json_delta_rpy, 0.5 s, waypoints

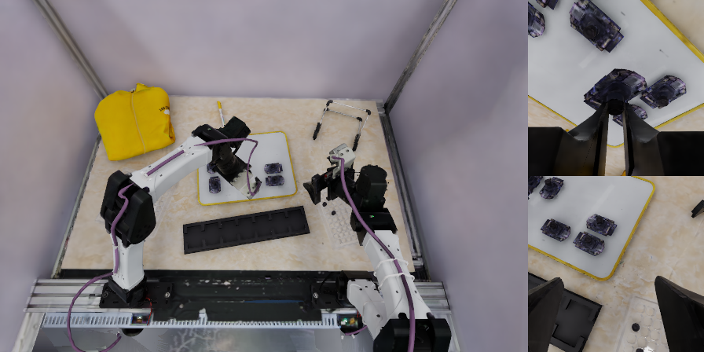R 304 -220 187, 76 54 -36, 56 -83 -4, 87. L 358 36 109, 4 -27 -96, -70 68 -21, 13. Camera -82 -48 931, 46 -2 -89, 0 -100 2

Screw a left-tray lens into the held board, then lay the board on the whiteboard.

{"right": {"position": {"x": -8.7, "y": -21.2, "z": 1.7}, "rotation": {"roll": -4.5, "pitch": 2.9, "yaw": -3.5}, "grip": 1.00}, "left": {"position": {"x": 7.2, "y": 8.7, "z": -61.7}, "rotation": {"roll": 16.8, "pitch": 0.4, "yaw": 3.6}, "grip": 0.00}}
